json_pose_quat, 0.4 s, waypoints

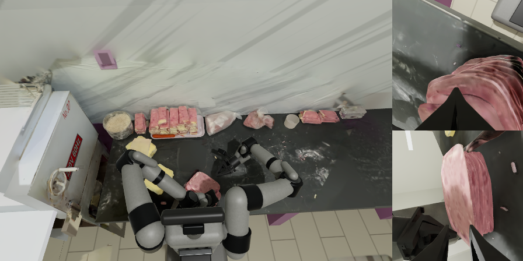R 303 -142 104, -43 82 -37, 17 -33 -93, 22. L 167 -101 80, 16 -41 -90, -31 84 -44, 0. Camera -142 -11 1180, 57 -2 -82, -7 -100 -1
{"right": {"position": [0.303, -0.142, 0.104], "rotation": [0.544, -0.805, -0.196, 0.135], "gripper": 0.022}, "left": {"position": [0.167, -0.101, 0.080], "rotation": [0.043, -0.173, 0.959, -0.221], "gripper": 0.000}}

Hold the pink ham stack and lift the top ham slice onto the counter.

{"right": {"position": [0.304, -0.137, 0.079], "rotation": [0.628, -0.740, -0.183, 0.155]}, "left": {"position": [0.165, -0.099, 0.078], "rotation": [0.041, -0.171, 0.961, -0.215]}}
